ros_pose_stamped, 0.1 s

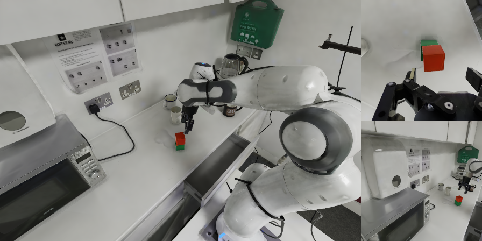R 420 -108 157, 9 21 -97, -82 57 5, 87. Camera -16 332 770, 54 -51 -67, -70 -72 -1
pose: {position: {x: 0.4197, y: -0.1076, z: 0.1575}, orientation: {x: -0.456, y: 0.882, z: 0.074, w: 0.092}}
gripper: {position: 0.0874}

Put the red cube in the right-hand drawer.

pose: {position: {x: 0.4216, y: -0.1018, z: 0.1669}, orientation: {x: -0.476, y: 0.874, z: 0.050, w: 0.090}}
